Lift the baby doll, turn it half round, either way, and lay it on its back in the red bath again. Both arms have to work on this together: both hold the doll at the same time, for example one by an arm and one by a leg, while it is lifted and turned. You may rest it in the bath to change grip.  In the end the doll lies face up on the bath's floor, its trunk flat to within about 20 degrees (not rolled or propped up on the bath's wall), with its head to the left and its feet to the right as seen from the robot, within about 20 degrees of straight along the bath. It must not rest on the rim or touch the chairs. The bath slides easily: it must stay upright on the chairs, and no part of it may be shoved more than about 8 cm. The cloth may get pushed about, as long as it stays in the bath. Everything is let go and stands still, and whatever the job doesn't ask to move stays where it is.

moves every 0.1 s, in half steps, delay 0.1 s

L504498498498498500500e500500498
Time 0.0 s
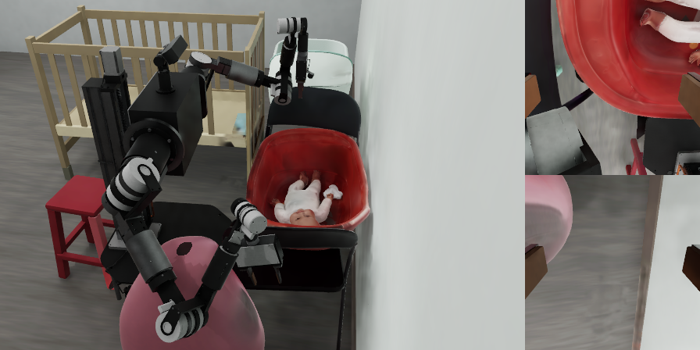C535 R503781508525597498596475488074e449771465 L539722730500600497489497401074e521721766

L511496493492494503500e501502492
L523490486484490506500e502504484
L532486479477486508500e503504474
L542486474469482511500e503506468
L549486469465478515500e504508459
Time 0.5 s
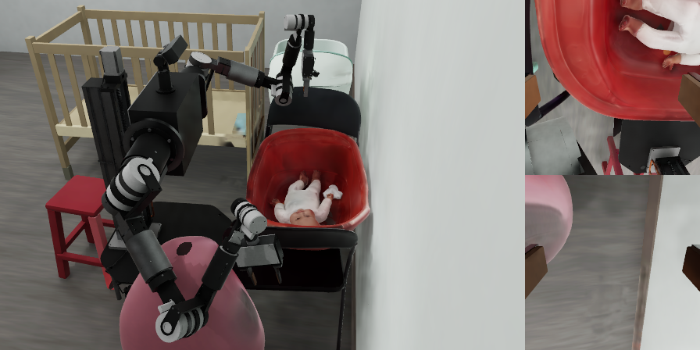C535 R503781508525597498596475488074e449771465 L546720726496598482499482402074e522722761

L553490467462476522500e503506451
L555498462458478526500e503508445
L552510459457480530500e500510440
L549522451455482535500e500510434
L542534438458486540500e497508428
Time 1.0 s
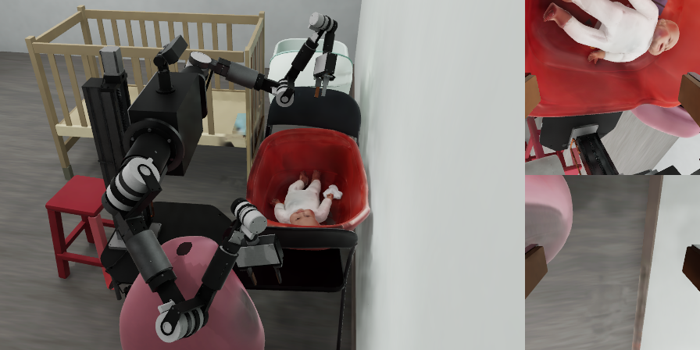C535 R503781508525597498596475488074e449771465 L559719717483584448525452416074e523724749

L529546423460490544500e495506426
L513556408460496546500e490506423
L495560392462504548500e488502423
L476558376466512548500e486498423
L455554366470518545500e482498423
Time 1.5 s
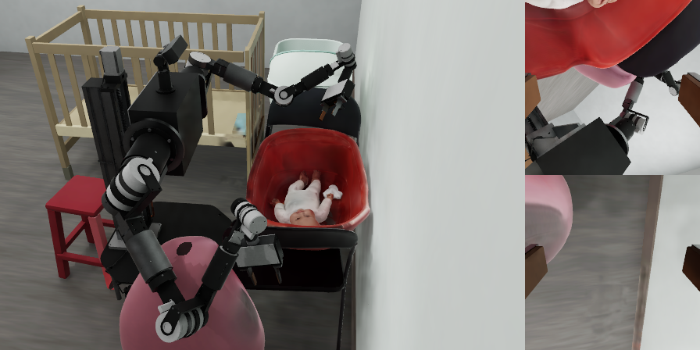C535 R503781508525597498596475488074e449771465 L565733695460545420554442440074e521726728

L436544358472522541500e479498426
L422530357473524537500e477496428
L410516362477528532500e477494434
L405504375478528526500e478494442
L407496393480526522500e479494448
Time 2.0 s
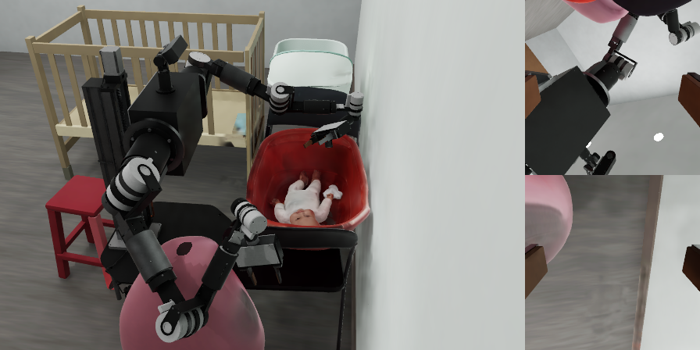C535 R503781508525597498596475488074e449771465 L544744653431501427563450440074e515724707

L413488408483524516500e482494458
L427486429487520511500e485494465
L447486449491516509500e490498481
L469492475494508505500e495500490
L489498493e497498494
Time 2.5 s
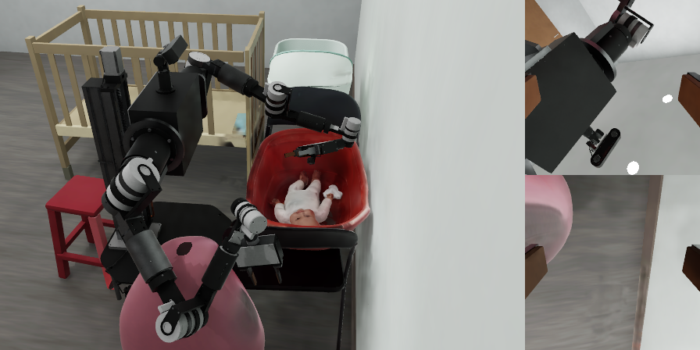C535 R503781508525597498596475488074e449771465 L525741633420483442557450435074e510723698

L500496498
hold
hold
hold
L498504500502502502500e505500510
L494510505509506505500e508500515
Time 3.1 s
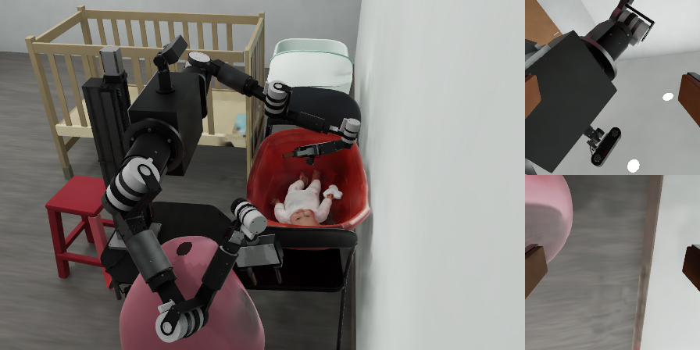C535 R503781508525597498596475488074e449771465 L524741632420482443557450435074e510722697

L489518511517510508500e508500515
L482526518525512514500e508500517
L476530522530516517500e510500521
L470532525534520517500e520502542
L466534538540524516500e516504541
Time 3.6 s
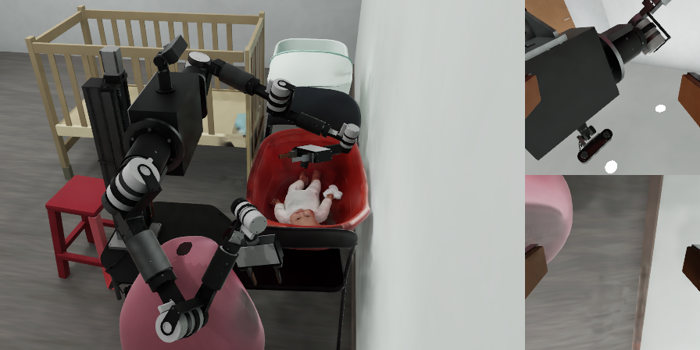C535 R503781508525597498596475488074e449771465 L520747636416484448554469422074e512723701

L462534540546526516500e516506541
L459534548549530511500e514506541
L461532552551530505500e515506547
L465526556550528499500e515502555
L468528561552526493500e516502559
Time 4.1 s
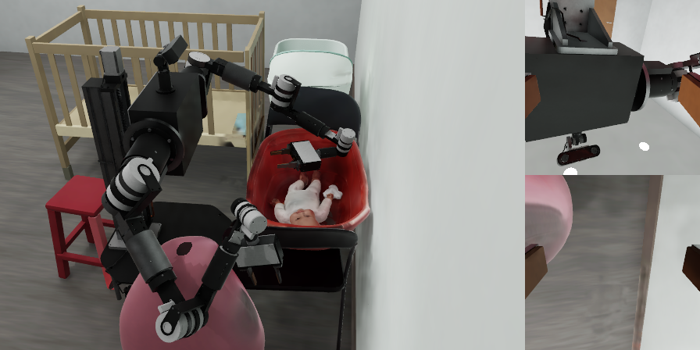C535 R503781508525597498596475488074e449771465 L508757650405496469529520407074e517725715

L476528563553524485500e514502561
L484526564552520477500e512502559
L496524563549514469500e510500563
L510524561549508463500e508500562
L524524556546500457500e506498562
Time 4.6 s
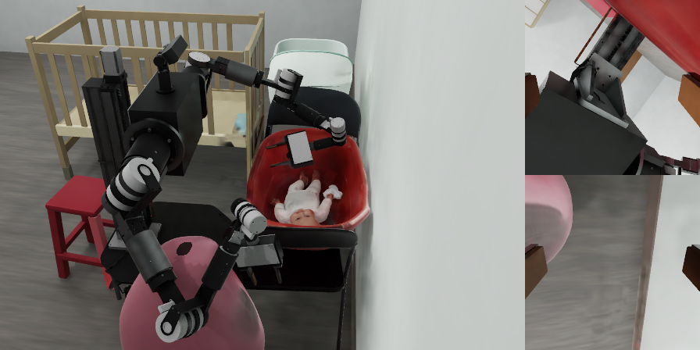C535 R503781508525597498596475488074e449771465 L504765667404527493523561424074e520725731

L535520553541492452500e504498562
L545512548535486450500e504498562
L554508543531480451500e501496556
L562502538527476451500e499496552
L564494534521474452500e499496548
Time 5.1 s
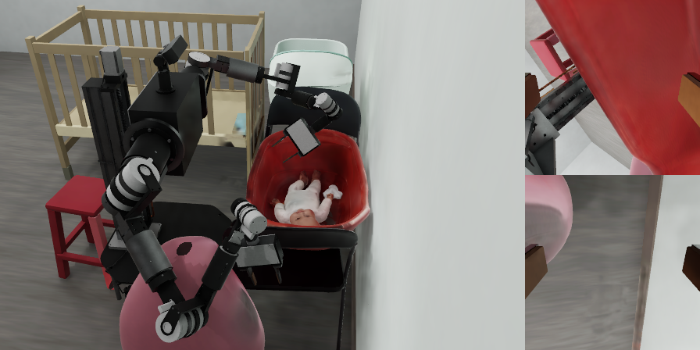C535 R503781508525597498596475488074e449771465 L516769680427568500561565455074e521724747

L561486530516472454500e497496547
L557482529512472461500e498496540
L551482523509476467500e497498532
L542482518505480473500e496498524
L529486513502484482500e498498520
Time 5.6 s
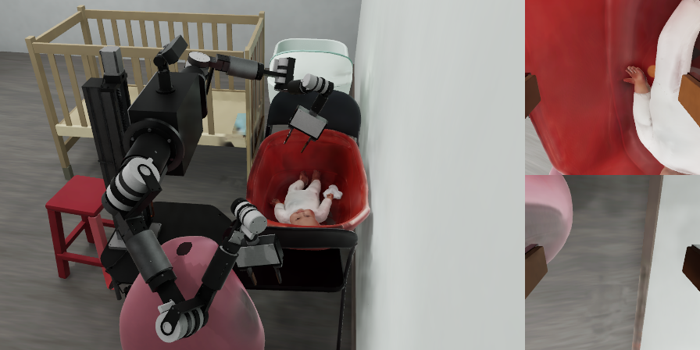C535 R503781508525597498596475488074e449771465 L531765687457590497589542480074e521723757

L517492508501492490500e499500512
L506496503e500500504
hold
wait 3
R495502494502502500500e491500495
R486506481506506501500e468502479
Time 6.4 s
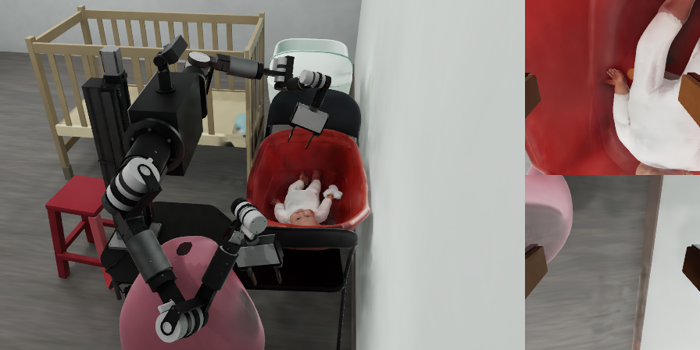C535 R503781508525597498596475488074e449771465 L535763689465594495593534487074e520723759

R472508463512510501500e438502462
R459506446518516500500e406498445
R447500431520520500500e381484431
R438486420520524498500e362464421
R429464414520526496500e349440418
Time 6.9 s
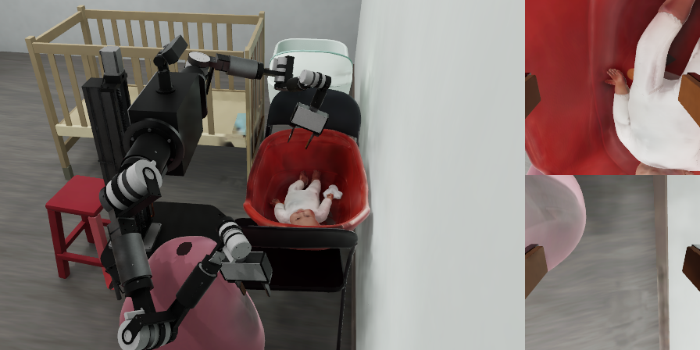C535 R493781494527596510593477471074e426767451 L535763689465594495593534487074e520723759

R430438418517524492500e346410421
R435410430513520491500e354378424
R445384451511516491500e375348434
R460364484509510491500e402324445
R476356520507502491500e438306460
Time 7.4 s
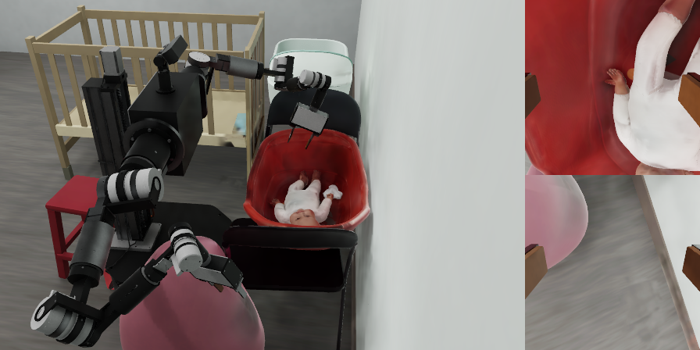C535 R478760478538591519584475451074e390741432 L535763689465594495593534487074e520723759

R494356561507494493500e473300474
R502368598510486499500e513302489
R507386628512480503500e543316504
R506404642513480505500e566338516
R499428649513478511500e583366522
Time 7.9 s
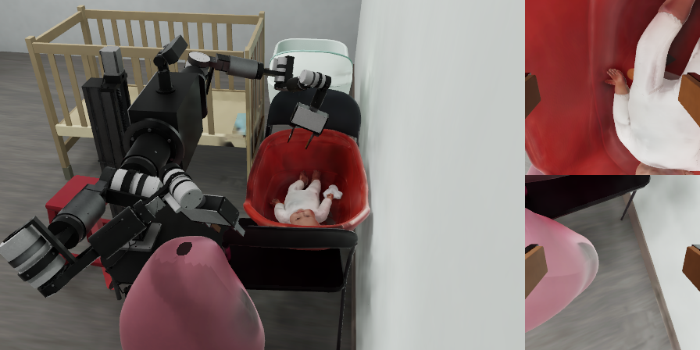C535 R477721500540586532586476456074e386689427 L535763689465594495593534487074e520723759

R494446641513478513500e585394528
R490462620513482513500e577422527
R487476588509486511500e558450522
R491488551505492506500e535472513
R498496518e513492505
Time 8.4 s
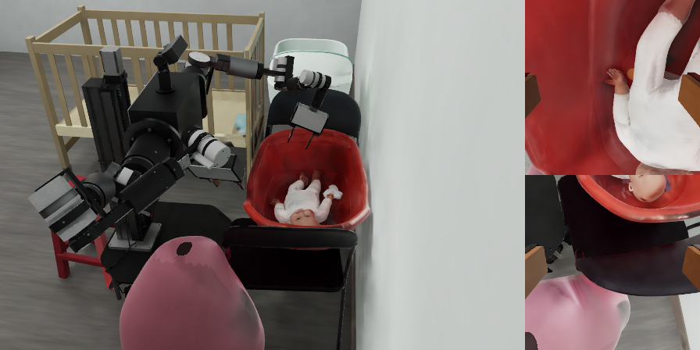C535 R475706535524584549595490470074e406662433 L535763689465594495593534487074e520723759

hold
hold
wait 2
R506498501e504496502
R526496503500502502500e519486508
R553494507500504504500e540472516
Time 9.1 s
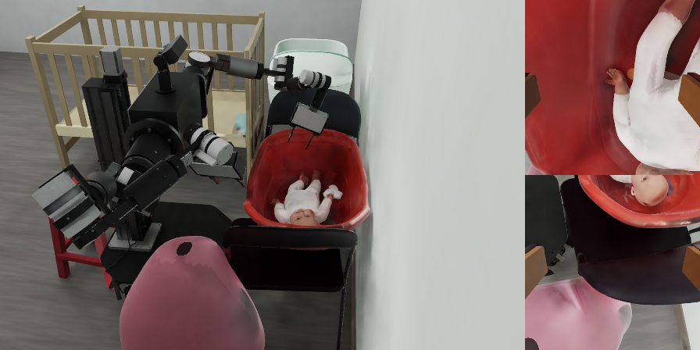C535 R476706537523584550595491470074e410660435 L535763689465594495593534487074e520723759

R578496514498506504500e561462528
R600502520499506506500e582456538
R622510530499506506500e601456550
R639524541497506506500e623462564
R652540553497506506500e638474577
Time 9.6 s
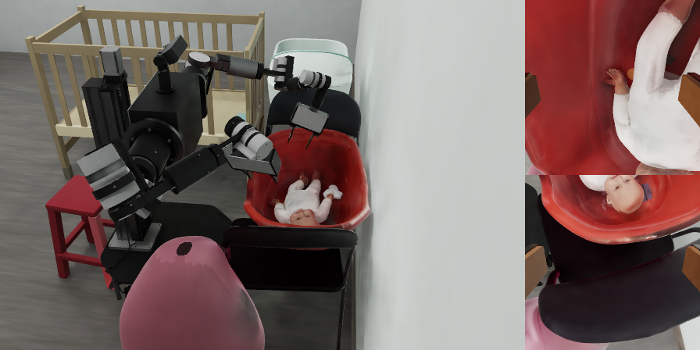C535 R499705542523585548594495465074e427651443 L535763689465594495593534487074e520723759

R659560569496504504500e650492592
R659582583496502504500e655514605
R654604599496502504500e656536617
R642624617e651560630
R626640632e638582639
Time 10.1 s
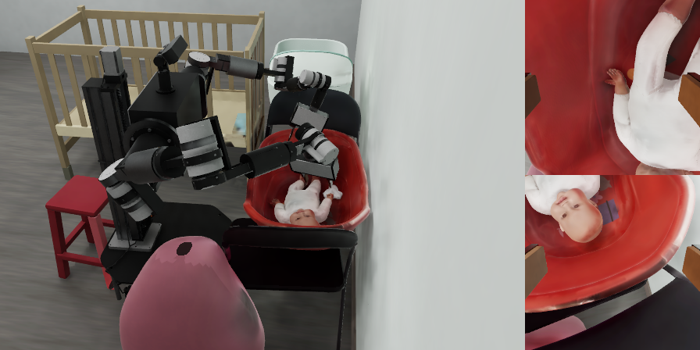C535 R544723562522587545592497461074e468651470 L535763689465594495593534487074e520723759

R603650645e621600647
R578656657500496502500e599614651
R554654661504494502500e575620649
R530648662506494499500e552620644
R507636658504496500500e529616636
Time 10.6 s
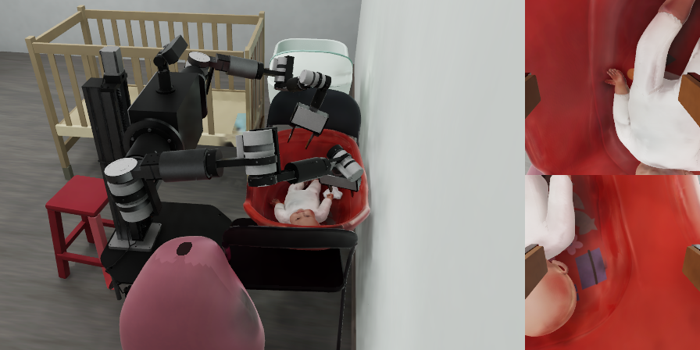C535 R572763602521586546593498462074e498679509 L535763689465594495593534487074e520723759

R489618650506496501500e512608625
R477602635508496501500e499594611
R473582615506498499500e489576594
R473562593506498499500e485560576
R476542567e487542555
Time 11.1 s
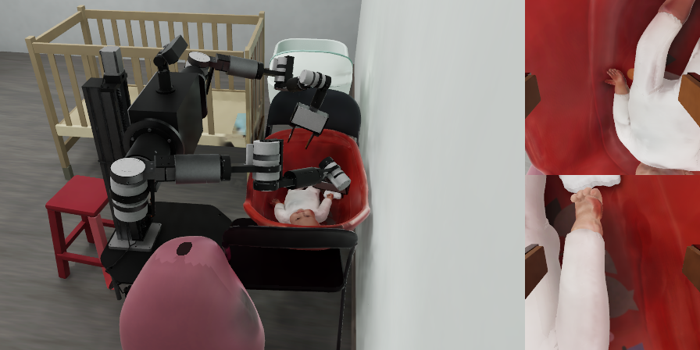C535 R570794642521583552594499465074e501706542 L535763689465594495593534487074e520723759

R486524538e491524533
R495508515e497510512
R498502502
hold
hold
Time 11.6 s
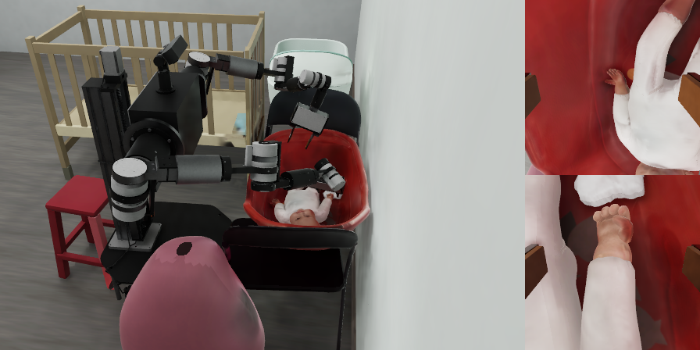C535 R567798649520582553594499465074e499712549 L535763689465594495593534487074e520723759

hold
L500510498502502498500e500502498
L497536492510506495500e501504486
L493568489517514490500e503506472
L493590489525522486500e502506460
L495602492528528481500e503506449
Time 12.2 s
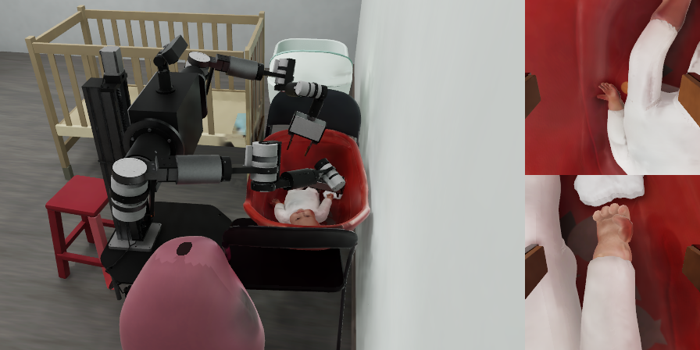C535 R567798649520582553594499465074e499712549 L534774688471596507594530483074e521724755

L498606498532536479500e503506445
L505602506532540477500e500502442
L511588505530542475500e501500446
L519570508528540475500e499500448
L521552508524536480500e498498456
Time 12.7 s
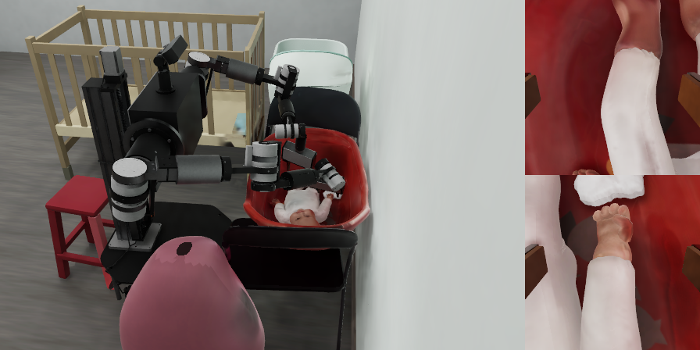C535 R567798649520582553594499465074e499712549 L536801688502592540589517457074e521724741

L519536506519528484500e499498466
L512520501509518491500e498498482
L504506500504506498500e499500494
hold
hold
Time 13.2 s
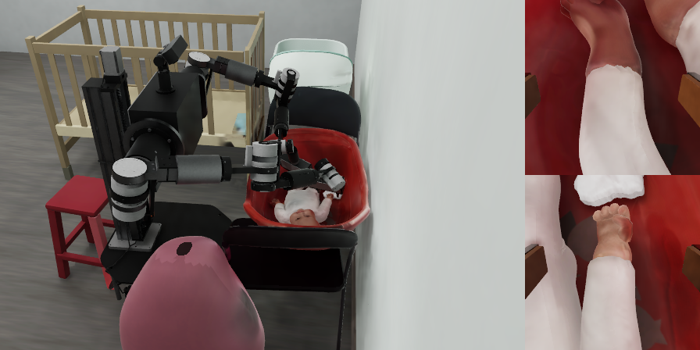C535 R567798649520582553594499465074e499712549 L540808689518586548581514444074e521724734

hold
hold
R500512504502502502475 L500510500500502500491
R501524506502502502475 L500518498500502500491
R499526508500500500490 L498520498e489548507
R499524506 L498518500e485560510
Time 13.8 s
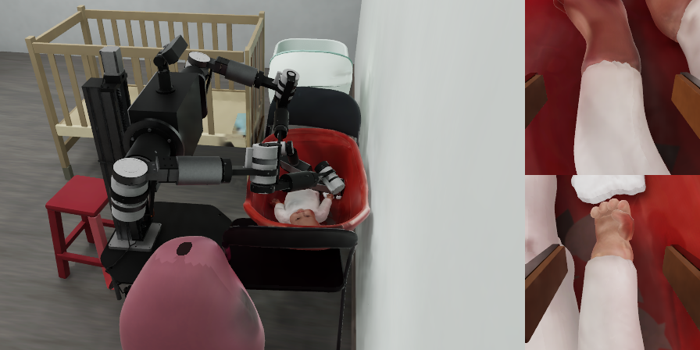C535 R568802650520582554593500464051e498715550 L540810689519586548581514443067e520726734

R499524506 L496522500
R501526506 L498520500
R501528506 L500518502e485544508
R499526506 L500520502e481552508
R499526506 L496524502
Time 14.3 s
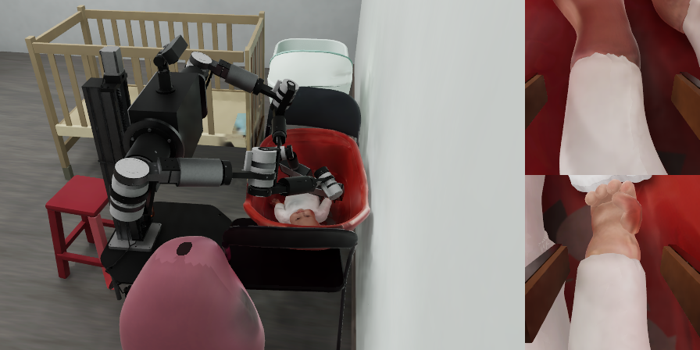C535 R568809651521582554593500464050e496720554 L540815689519586548581514443067e517738735

R501526506 L500520504
R501524506 L502518504e486532505
R499518506 L500512502e484536506
R498512504 L496512500
R498506502 L500506500
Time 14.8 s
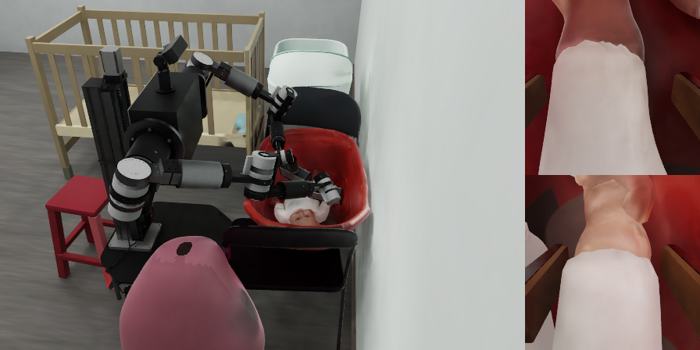C535 R568815652521582553593500464049e493726558 L540819690519586548581514443067e514745735

hold
hold
hold
hold
R500500500500502500460 L500500500498500498460
R500500500500502500460 L500500500498500498460
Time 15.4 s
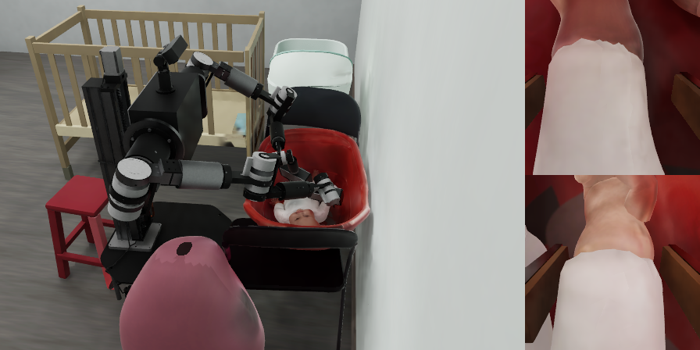C535 R568815652521582554593500464042e493727559 L540820690519586548581514443057e513746735

R502500500500500502466 L500500500500500500460
R502500500500500500468 L500500500500500500460
R500500502502500500469 L498500500500500500460
R500500500500500500469 L500500500500500500460
L500500500500500500460
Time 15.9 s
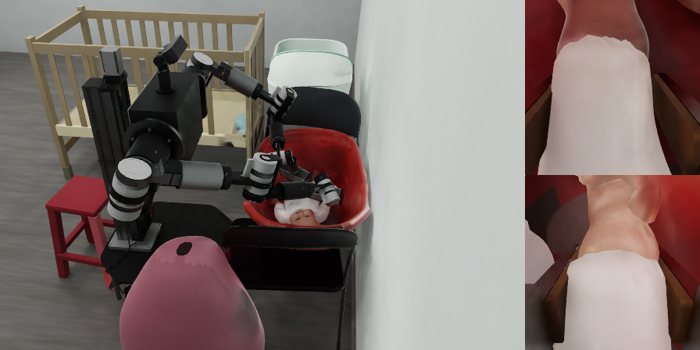C535 R568815652520582554593501464032e493728559 L540820690519586547581514443043e513746735

hold
hold
R500490500 L500490500
R500480500 L500480500
R502466498 L500468500e496508504
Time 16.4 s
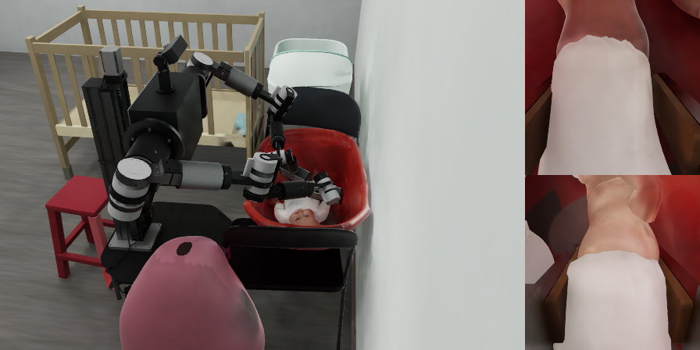C535 R568814652520582554593500464032e493727558 L540819690519586548581514443043e514746736

R500456500 L500458500e496510504
R502450498 L498452498
R502444498 L500444500
R502442498 L502444500
R502444498 L502444500e498502498
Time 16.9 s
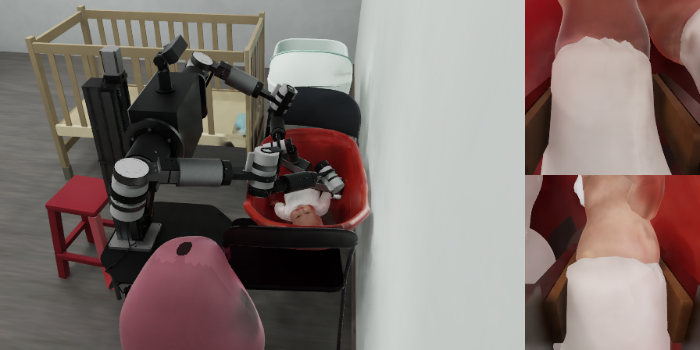C535 R568801652520582554593500465032e497718553 L540806690519586548581514443042e515744736

R504442498 L500444500e495510494
R504442500 L498448498
R504442500 L500444498
R502442498 L500444500
R502442498e505474485 L502444500e499502488
